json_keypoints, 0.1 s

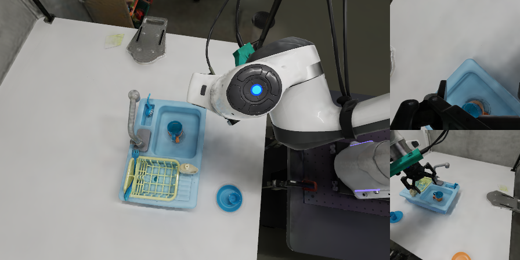R 490 -109 279, 10 -41 -91, -64 67 -37, 88. Camera 513 174 829, 5 -31 -95, -99 -15 0
{"arm": {"points": [478.6, -60.2, 388.1, 525.0, -145.3, 299.1, 455.9, -72.8, 259.1]}}

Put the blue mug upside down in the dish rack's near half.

{"arm": {"points": [504.9, -43.1, 362.9, 557.9, -126.9, 276.4, 476.5, -68.1, 236.9]}}
